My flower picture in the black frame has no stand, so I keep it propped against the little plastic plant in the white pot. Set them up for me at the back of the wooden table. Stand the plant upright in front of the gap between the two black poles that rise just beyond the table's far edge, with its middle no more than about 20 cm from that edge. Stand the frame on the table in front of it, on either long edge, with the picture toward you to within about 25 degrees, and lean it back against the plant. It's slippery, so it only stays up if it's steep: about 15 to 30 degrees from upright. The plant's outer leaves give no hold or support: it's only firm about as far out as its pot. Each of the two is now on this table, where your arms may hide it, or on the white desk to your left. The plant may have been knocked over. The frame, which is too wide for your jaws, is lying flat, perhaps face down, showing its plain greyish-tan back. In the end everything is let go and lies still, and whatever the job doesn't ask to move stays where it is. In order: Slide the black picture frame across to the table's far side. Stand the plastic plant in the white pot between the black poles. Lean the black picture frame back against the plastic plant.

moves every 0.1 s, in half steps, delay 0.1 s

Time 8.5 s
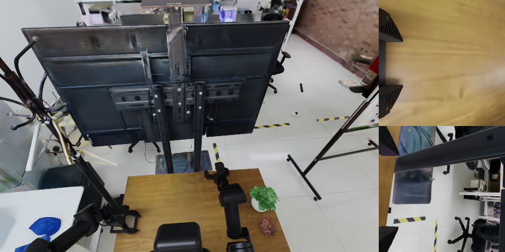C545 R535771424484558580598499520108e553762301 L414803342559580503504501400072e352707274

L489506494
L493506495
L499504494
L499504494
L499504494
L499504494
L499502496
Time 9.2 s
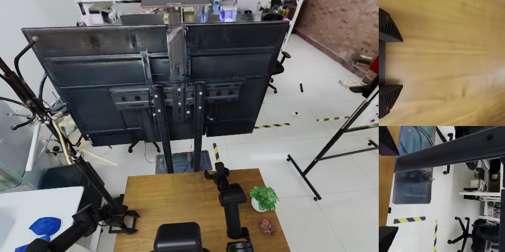C545 R535771424484558580598499520108e554762301 L412803342559581503504500400072e352707273

L501502496
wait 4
R516488479
R534474458
R548468450500498500500
R533478468e535496488
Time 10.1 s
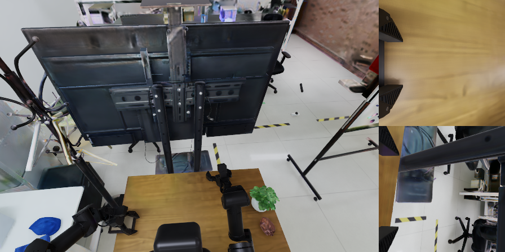C545 R538768419483558580598499521108e556763299 L412803341559581502504500400072e352707273

R535478466
R541476455498500498500
R548468450
R533478468
R545480466498502498500e576474484
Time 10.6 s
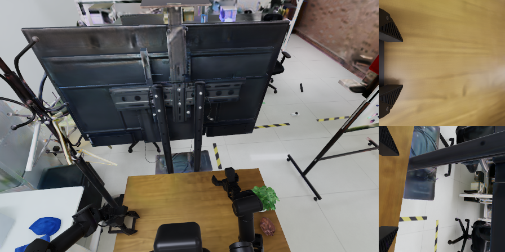C545 R546762408482558579597499523108e566761294 L412803341559581502504500400072e352707273

R545476456e582470477
R562470453498502498500
R544482470
R539478469e545478476
R539474455498498500500e558470464
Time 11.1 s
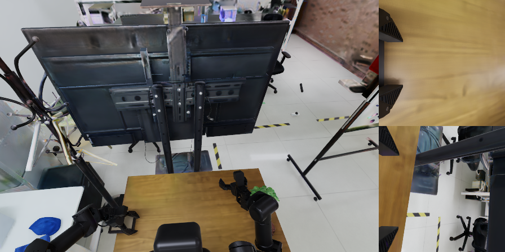C545 R554756398481559579597500524108e581756289 L412803341559581502504500400072e352707273

R554472451
R540482469
R537482466e544470460
R541478455498498498500e553460445
R557478448
